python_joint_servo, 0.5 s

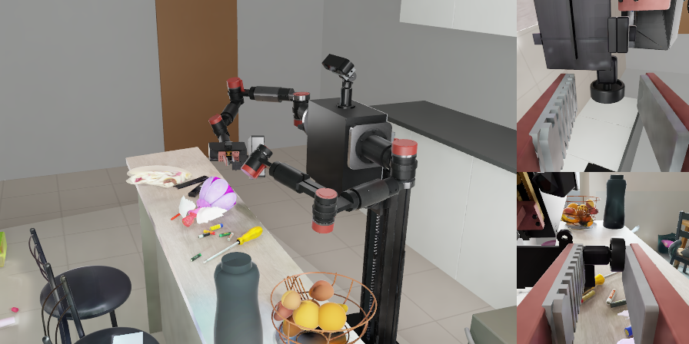R joints -4 43 -10 -103 16 -23 64, 406 -96 199, 20 98 -5, 98 -20 3, 18. L joints 3 75 -9 -83 50 -46 142, 336 -60 205, -17 -89 -42, -12 -41 90, 31. Camera 946 1676 837, -32 -88 -34, -94 34 0
right.servo_j([-0.065, 0.754, -0.173, -1.797, 0.280, -0.401, 1.124])
right.gripper.move(0.018)
left.servo_j([0.048, 1.311, -0.151, -1.444, 0.871, -0.803, 2.475])
left.gripper.move(0.031)

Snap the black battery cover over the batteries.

right.servo_j([0.005, 0.719, -0.227, -1.849, 0.287, -0.348, 1.166])
right.gripper.move(0.005)
left.servo_j([-0.014, 1.258, -0.145, -1.437, 0.878, -0.838, 2.427])
left.gripper.move(0.029)
